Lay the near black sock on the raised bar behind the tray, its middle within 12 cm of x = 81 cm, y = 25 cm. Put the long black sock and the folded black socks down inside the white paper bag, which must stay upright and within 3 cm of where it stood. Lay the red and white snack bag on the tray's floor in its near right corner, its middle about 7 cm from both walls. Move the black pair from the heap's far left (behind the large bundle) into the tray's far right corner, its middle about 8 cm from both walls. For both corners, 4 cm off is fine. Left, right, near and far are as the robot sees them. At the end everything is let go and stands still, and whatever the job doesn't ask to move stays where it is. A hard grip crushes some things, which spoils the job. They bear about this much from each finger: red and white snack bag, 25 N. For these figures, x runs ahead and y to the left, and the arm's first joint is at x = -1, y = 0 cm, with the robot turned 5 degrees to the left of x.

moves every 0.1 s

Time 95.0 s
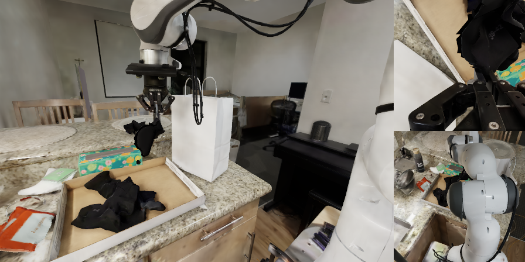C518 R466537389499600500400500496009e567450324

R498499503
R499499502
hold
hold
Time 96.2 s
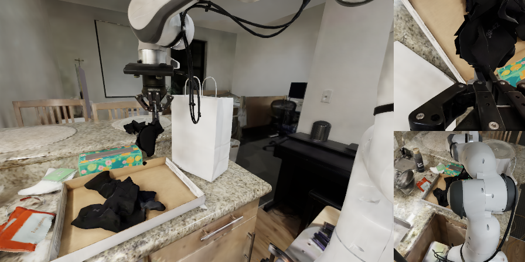C518 R465537389500600500400500498009e565451325

hold
hold
hold
hold
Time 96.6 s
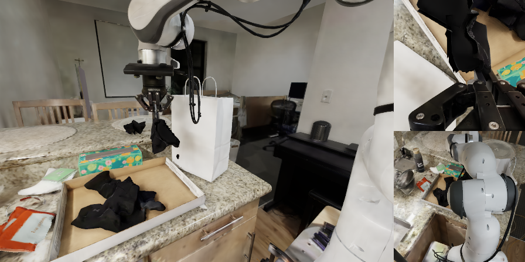C518 R465537389501600500400501498009e565451325

hold
hold
hold
hold
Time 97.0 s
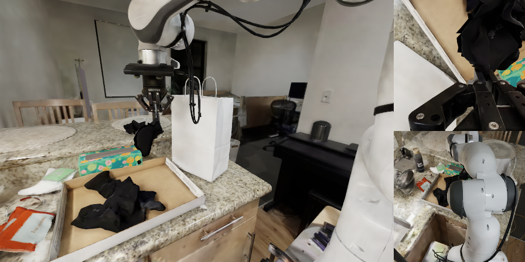C518 R466537389501600500400501498009e566451325

hold
hold
hold
hold
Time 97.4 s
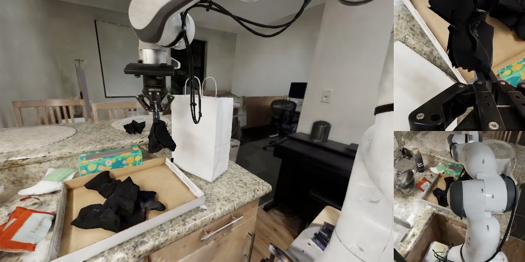C518 R466537389501600500400501498009e566451325

hold
hold
hold
hold
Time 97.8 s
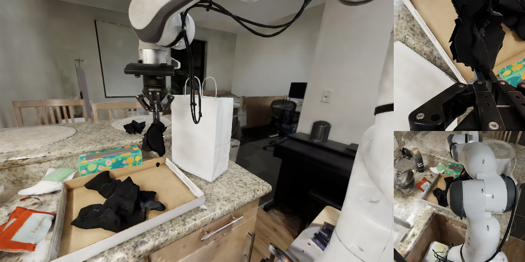C518 R466537389501600500400501498009e566451325

hold
hold
hold
hold
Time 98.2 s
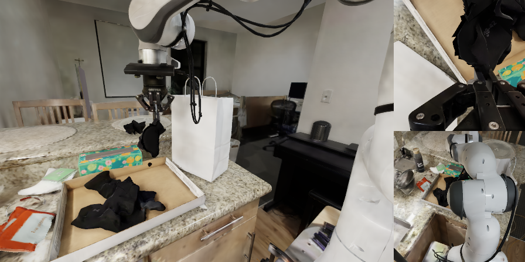C518 R466537389501600500400501498009e566451325

hold
hold
hold
hold
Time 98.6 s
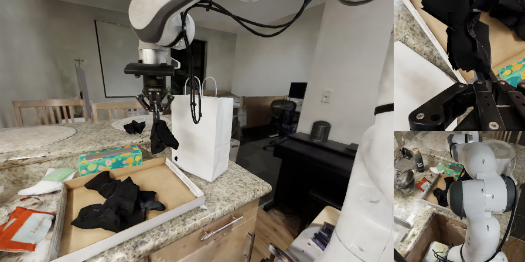C518 R466537389501600500400501498009e566451325

hold
hold
hold
hold
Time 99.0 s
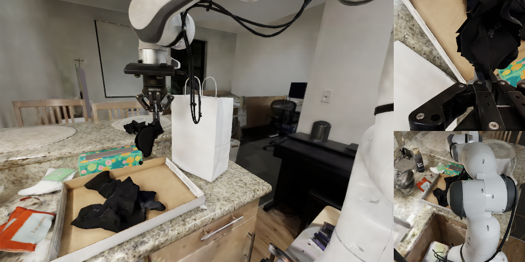C518 R466537389500600500400500498009e566451325

hold
hold
hold
hold
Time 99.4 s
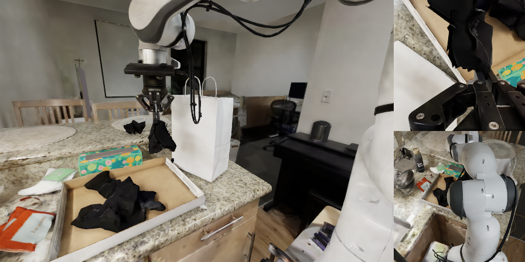C518 R466537389501600500400501498009e566451325

hold
hold
hold
hold
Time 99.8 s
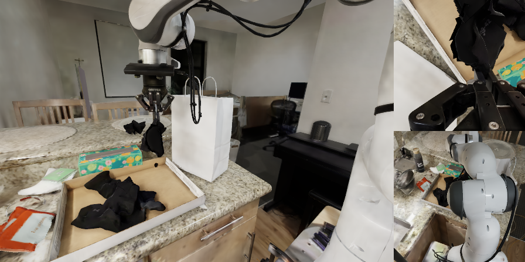C518 R466537389501600500400501498009e566451325

hold
hold
hold
hold
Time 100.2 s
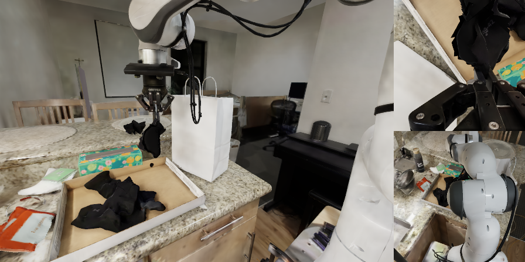C518 R466537389501600500400501498009e566451324

hold
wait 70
R510481495500495500493
R520462490500491500493
R530445485500486500493
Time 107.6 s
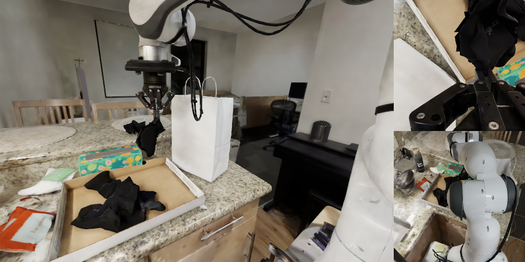C518 R467533389501600501400501494007e568450323

R537434481500484500493
R541431478500483500493
R541433477499483500493
R541436478499483500493
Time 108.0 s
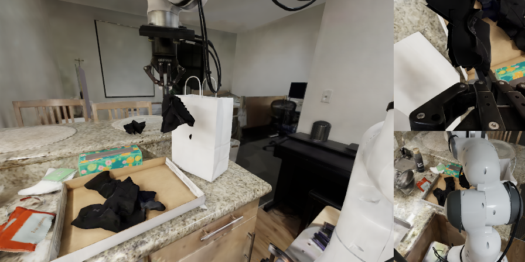C518 R477512384501600502402501478007e576447316

R540438479499483501493
R539439481498482501493
R538440481498482500493
R537445489498483500494
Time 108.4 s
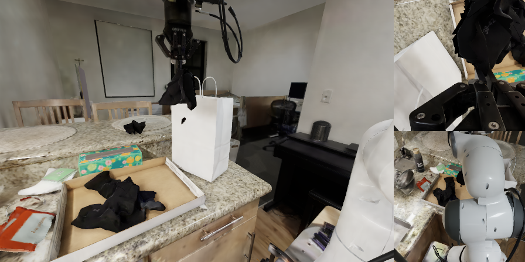C518 R487493379501600502407501463007e584446310

R535450496499483500494
R534459509498484500494
R533466520498485500494
R531474530499486500494
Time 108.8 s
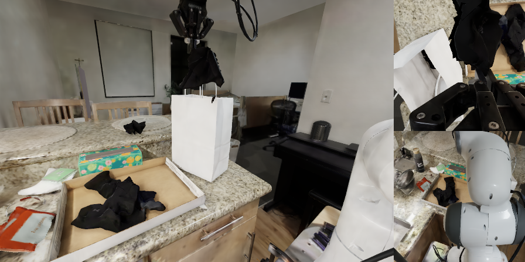C518 R497480382500600501414500450007e587446310

R529480536499487500494
R523487531499490499494
R522489533499490498494
R522488536499489498494
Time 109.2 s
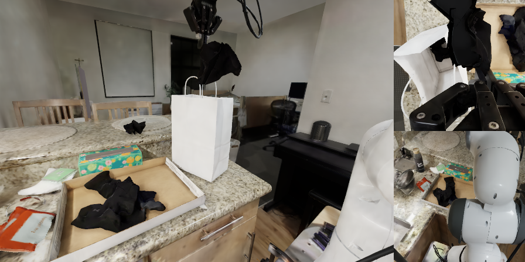C518 R504476391498600501419499441007e586446312

R519489532500491498494
R517489536500491498494
R515490539500492498494
R508493543500493498494
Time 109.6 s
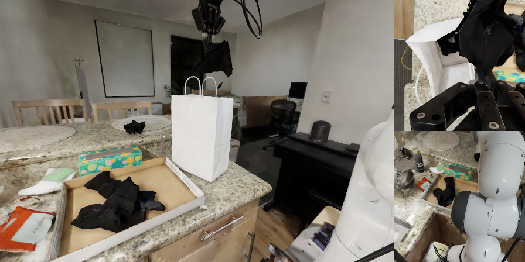C518 R508473399498600500423499436007e583446316

R503497546501494499494
R497500547500495499494
R494501546500496499495
R492501544500496500495
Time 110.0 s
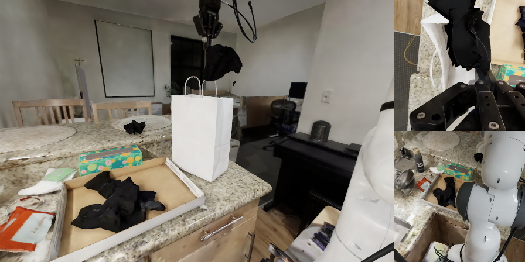C518 R508473414499600502426500433006e576449325

R491501542500496500495
R493500529499497500495
R495507520
R496512512
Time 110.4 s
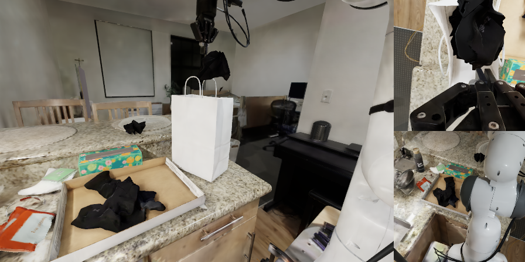C518 R506476423499600502426501432003e571452333

R497514508
R498514506
R498514505
R499514503
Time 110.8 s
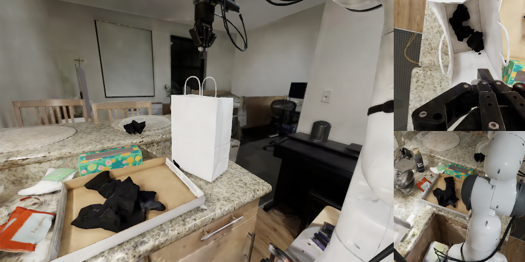C518 R505479425500600501426501432001e570452334

R500513502
R501512501
R501512500
R501512499
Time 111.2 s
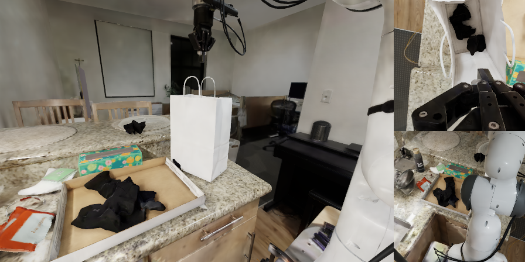C518 R505483426500600501426501432001e570452334

R502509498
R503505497
R503502496
R503501496
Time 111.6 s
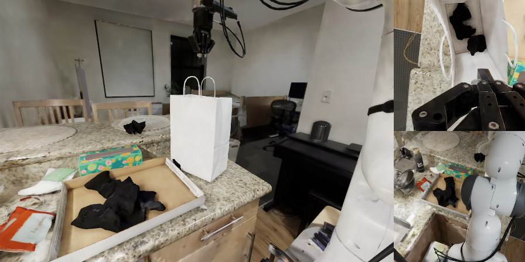C518 R504484426500600500426500432001e570452333

R503501496
R503501496
R503502496
R502502496
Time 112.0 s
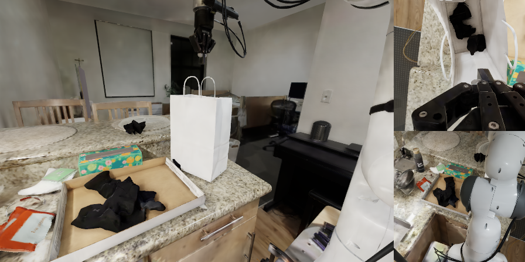C518 R505484426499600501427500431001e571451332

R500502498
R499501499
hold
hold
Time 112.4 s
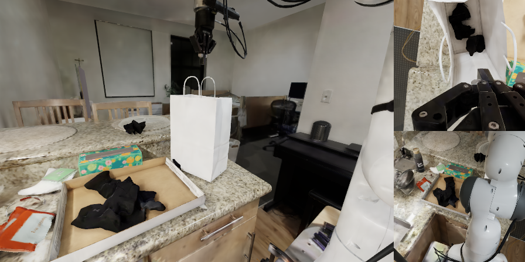C518 R505484425499600501428500431001e572451331

hold
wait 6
R498511502500500499500
R497523503
R497535503
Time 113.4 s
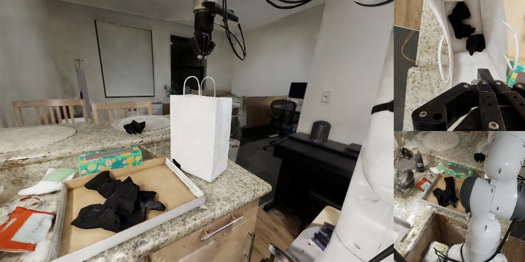C518 R504487426498600501428500431001e572451331

R498542502499501498500
R501546500499502499500
R502547498500503499500
R504547496501504499500
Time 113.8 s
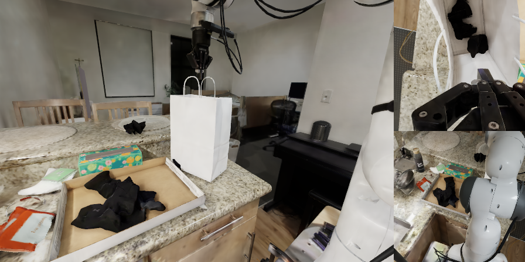C518 R503501428499600500428499431001e572451331

R505546493501505500500
R506545491501505500500
R507544491501506500500
R507540491502510500500
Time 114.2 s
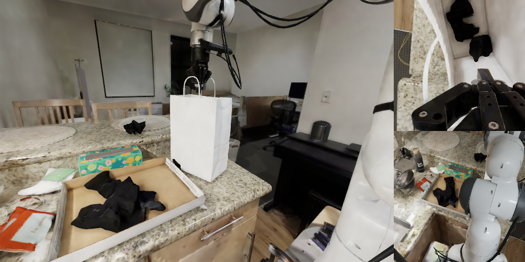C518 R503515428498600501425499434001e573450329

R507536491503513500500
R507529491504519500500
R507524492504524500500
R508520493505527500500
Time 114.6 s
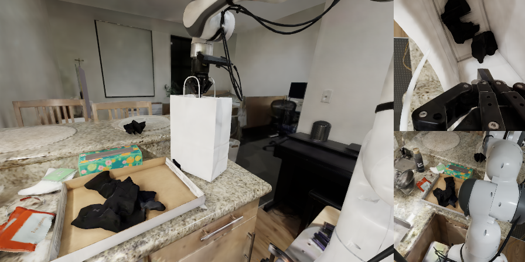C518 R503524428497600502416499446001e574450328

R509518494505528499500
R509518494506529499500
R508518494506529499500
R508519494506529499500
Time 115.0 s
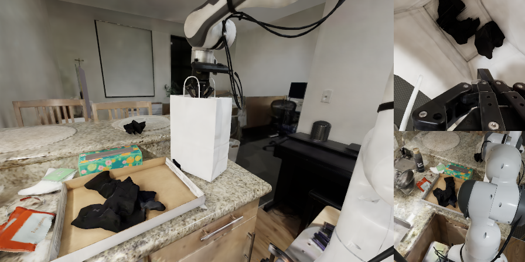C518 R503531428497600507403499475001e575449327

R508519495505529499500
R507523495505524498500
R507527495504519498500
R506521495503512498500
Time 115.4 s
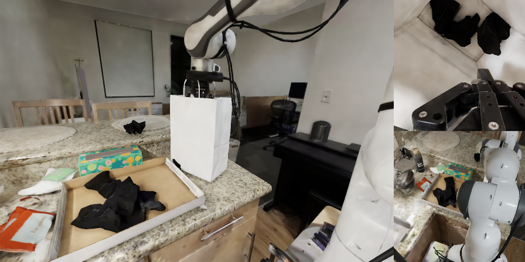C518 R504538428498599510400498498001e576449326

R506521496503508498500
R505519497503505498500
R504519498502503497500
R504518498502502497500
